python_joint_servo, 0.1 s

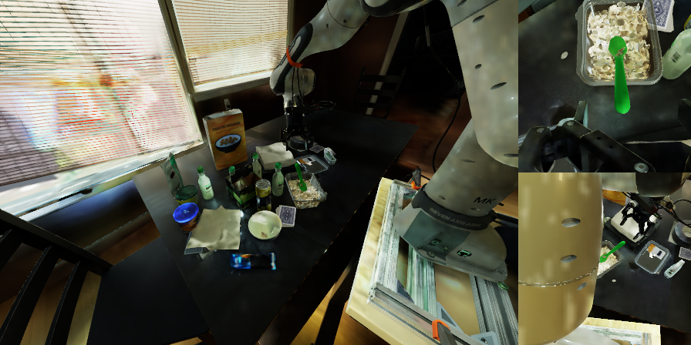R joints -9 35 -18 -103 23 100 12, 472 -145 157, -40 46 -80, 75 66 0, 88. Camera 201 494 551, 49 -62 -61, -81 -59 -5
arm.servo_j([-0.157, 0.613, -0.306, -1.802, 0.399, 1.742, 0.208])
arm.gripper.move(0.088)

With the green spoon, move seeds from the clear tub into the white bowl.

arm.servo_j([-0.148, 0.585, -0.314, -1.830, 0.390, 1.734, 0.233])
